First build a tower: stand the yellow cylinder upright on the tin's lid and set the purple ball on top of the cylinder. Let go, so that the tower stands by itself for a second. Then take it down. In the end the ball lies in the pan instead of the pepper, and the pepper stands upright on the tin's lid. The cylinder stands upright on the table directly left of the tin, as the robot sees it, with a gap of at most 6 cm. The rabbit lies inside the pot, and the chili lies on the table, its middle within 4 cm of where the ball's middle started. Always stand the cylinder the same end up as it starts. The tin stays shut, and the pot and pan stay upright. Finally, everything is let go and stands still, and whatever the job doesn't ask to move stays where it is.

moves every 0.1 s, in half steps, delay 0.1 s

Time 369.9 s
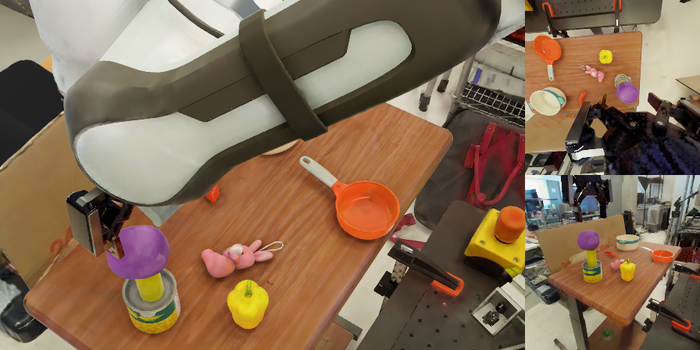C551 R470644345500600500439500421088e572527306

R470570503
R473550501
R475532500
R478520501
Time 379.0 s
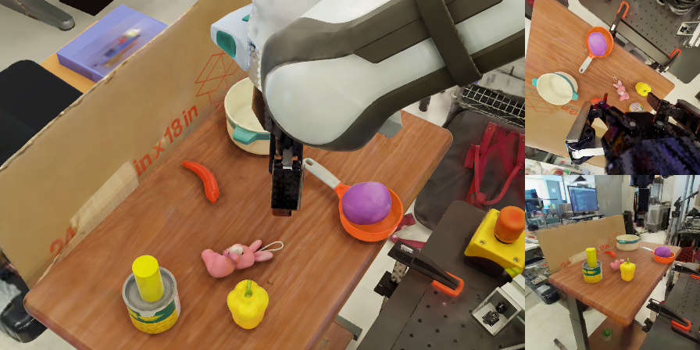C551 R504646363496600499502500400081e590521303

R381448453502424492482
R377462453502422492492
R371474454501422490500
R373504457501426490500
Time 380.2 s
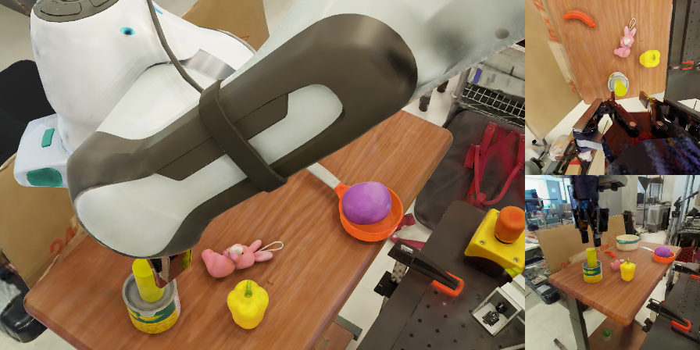C551 R468659343500600498573499432058e564531308

R486550517
R490532515
R490522515
R491518514
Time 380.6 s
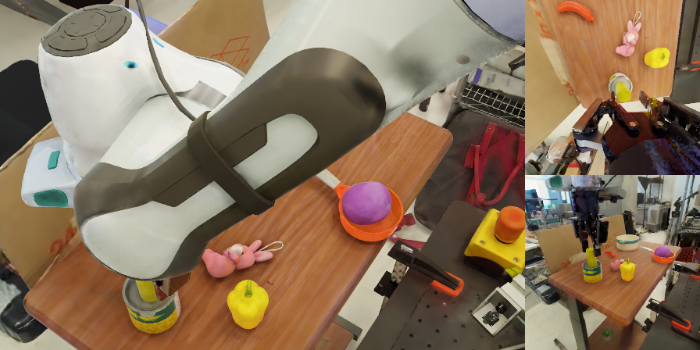C551 R467663344500600498573499432058e561533310

R491516514
R491516514
R491516514
R491516514
R493514513
R496508509
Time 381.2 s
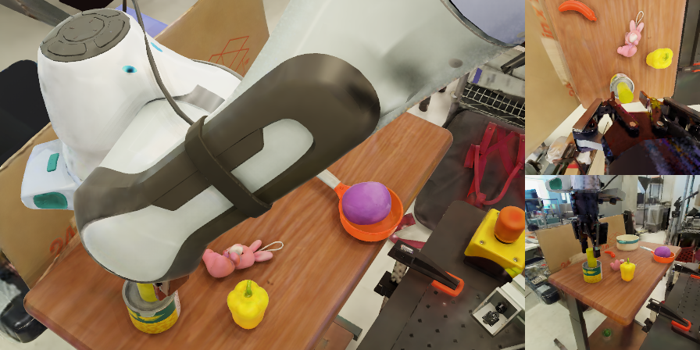C551 R467664345500600499574500433058e560533310

R497502504
R498498501
R502496499
R503496496
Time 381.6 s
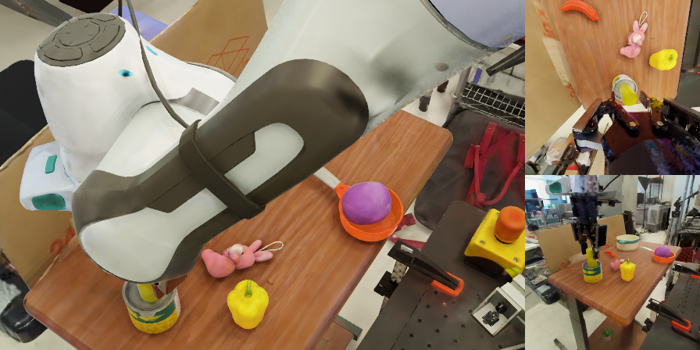C551 R466665346500600500574500433058e559535311

R504498498
R504498498
R504498498
R504498498
R504498498
R504498498
R504498498500500500460
R504498498500500500460
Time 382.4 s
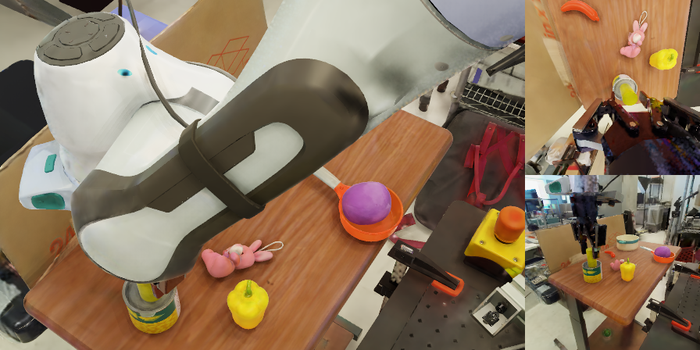C551 R466665346500600500574500433055e559535311

R504498498500500500460
R504498498500500500460
R504498498500500500465
R503498496500500500470
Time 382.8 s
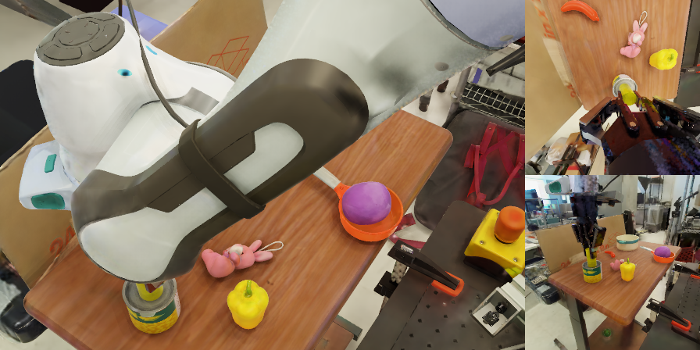C551 R466665346500600500574500433030e559534311

R503484496500500500470
R502468495500500500470
R488432477
R477402458
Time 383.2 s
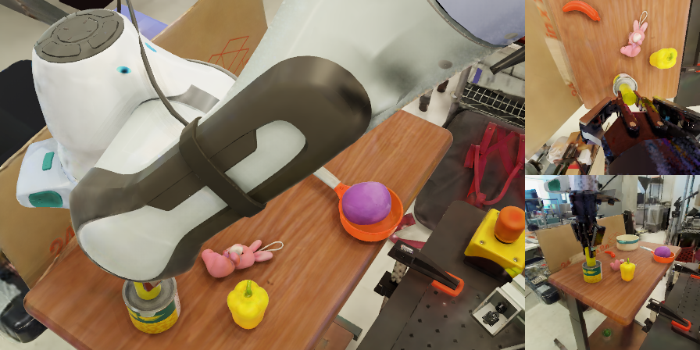C551 R465663345499600500574501432030e561533310

R464396442
R456400435
R461460444
R466518457
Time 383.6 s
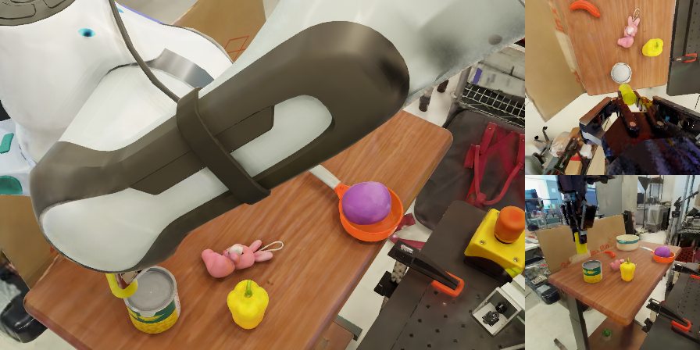C551 R460648336498600500574502433030e563531307

R478586476
R483630489
R481644499
R483642502
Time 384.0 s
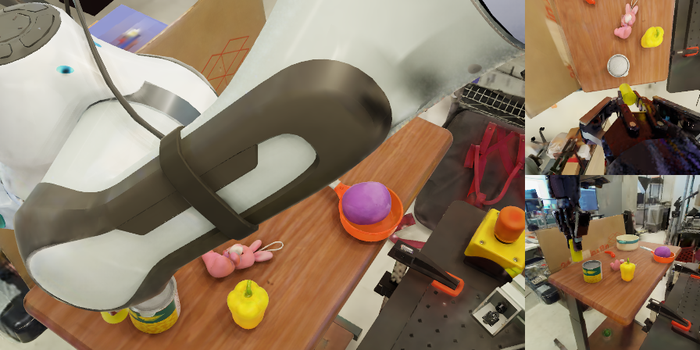C551 R459659333500600500574500433030e559534307

R483612502
R486582503
R484554504
R485538506
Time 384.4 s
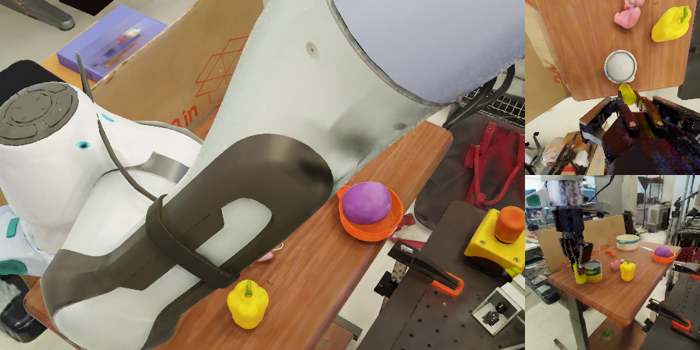C551 R459674332501600499574499433030e552539309

R485524506
R485518506
R485514506
R485512506
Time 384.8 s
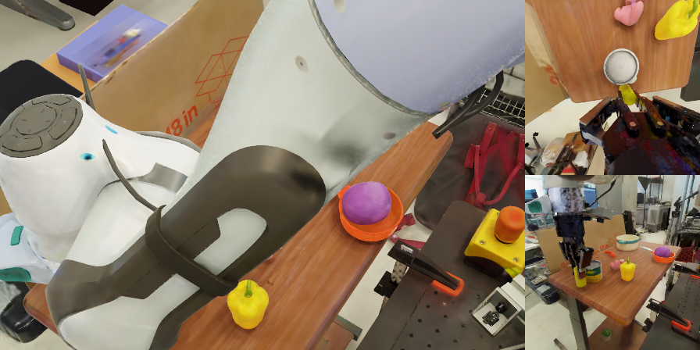C551 R459675332500600499574499433030e551540310

R485512506
R485512506
R487512505
R489510506
R493506504
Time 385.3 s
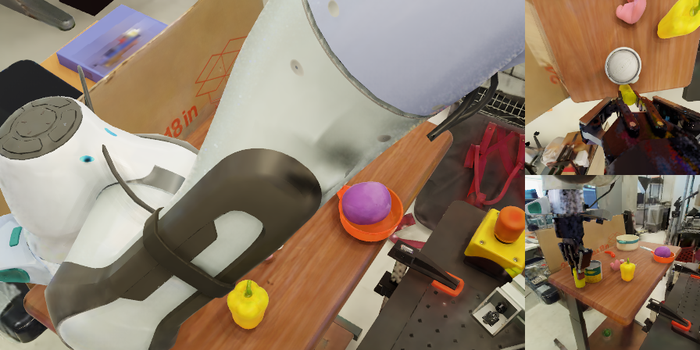C551 R458676332500600499574500433030e550541310

R495502503
hold
hold
R503498501
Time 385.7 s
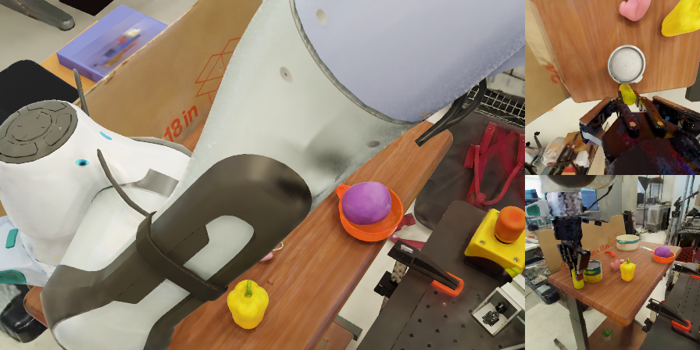C551 R456677333500600500574500433030e549542310

R504498500
R504498500
R504498500
R504498500
R504498498
R504498498
R504500498499500498524
R504500498499500498524
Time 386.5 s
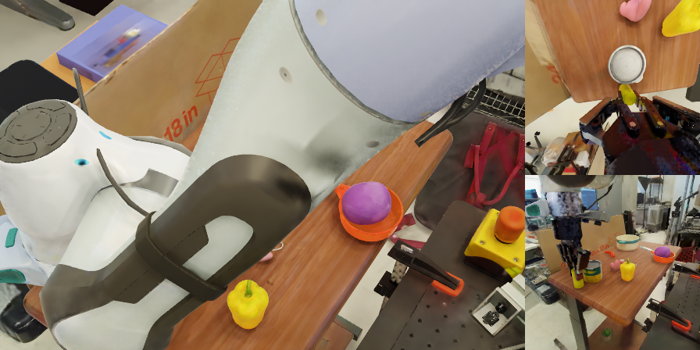C551 R456677333500600500574500433030e549542310

R504500498499500498524
R504500498499500498517
R504484498499500498508
R504468498
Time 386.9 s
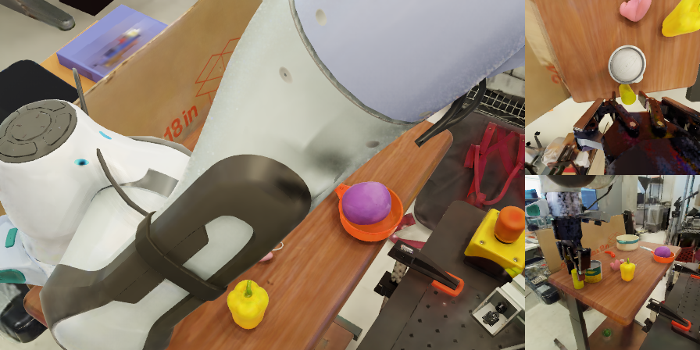C551 R456677333500600500574500433054e550541310

R514428501
R522394504
R564388513
R604396521
